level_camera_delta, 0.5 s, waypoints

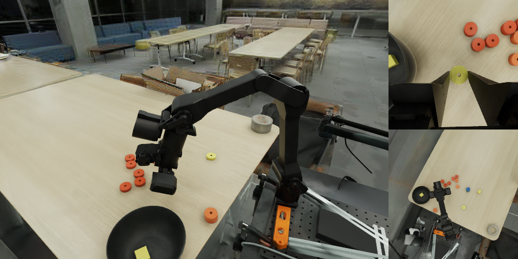R -99 454 447, -31 95 -1, -4 0 100, 31. Camera 515, 0 52 85, 100 0 0

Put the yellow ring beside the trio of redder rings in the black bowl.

R511462367502486478469
